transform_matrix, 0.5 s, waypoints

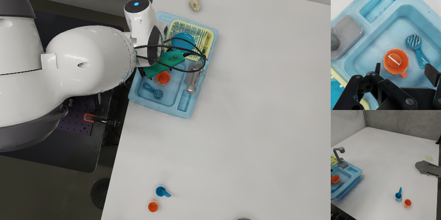R 376 121 124, 23 -30 -93, -80 -60 0, 80. Camera 434 -72 1053, -1 6 -100, 98 20 0
matrix: 0.559 -0.798 0.226 0.376 -0.739 -0.603 -0.301 0.121 0.377 0.001 -0.926 0.124; gripper: 0.080

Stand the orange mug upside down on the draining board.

matrix: 0.551 -0.805 0.220 0.383 -0.746 -0.594 -0.301 0.126 0.373 0.002 -0.928 0.114
